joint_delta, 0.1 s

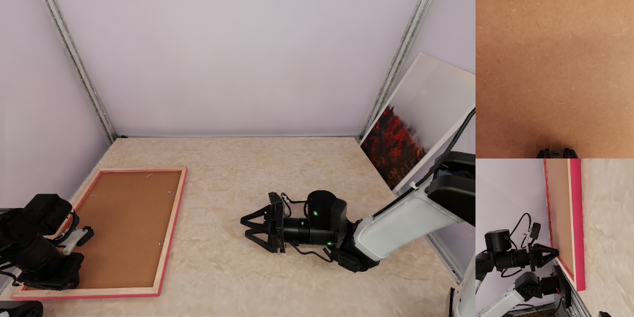R joints 51 106 31 63 -27 84, 217 -20 103, 20 96 -20, -5 -20 -98, 50. L joints 0 57 25 -57 0 4, 121 399 24, 1 0 -100, -8 -100 0, 8. Camera -86 3 579, 77 0 -64, 0 -100 0

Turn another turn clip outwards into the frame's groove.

R500500500500500500501 L502503496507498441497
